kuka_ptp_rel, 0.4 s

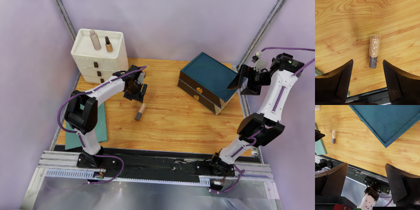R joints -27 99 116 -92 -38 -19, 313 -359 302, 45 45 -77, 6 -88 -48, 85. L joints -25 102 77 -43 2 -10, 343 133 107, 34 -19 -92, -28 -96 10, 63. Camera -182 6 949, 51 1 -86, 5 -100 3

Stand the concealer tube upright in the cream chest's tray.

R: GRIP(85.1)
L: PTP_REL {A1 -2.63, A2 3.38, A3 1.75, A4 -2.26, A5 -1.40, A6 -0.63}
L: GRIP(63.2)
